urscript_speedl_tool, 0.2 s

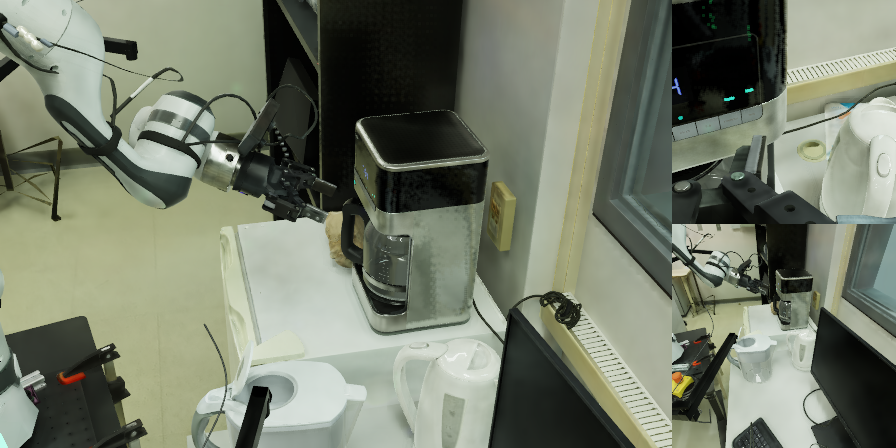R -9 706 1184, 93 35 -14, -15 0 -99, 84. Camera 1005, 0 53 85, 100 0 0

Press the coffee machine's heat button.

speedl(in_tool([0.000, -0.001, 0.002, 0.00, 0.00, 0.00]), a=5)
rq_move(12)
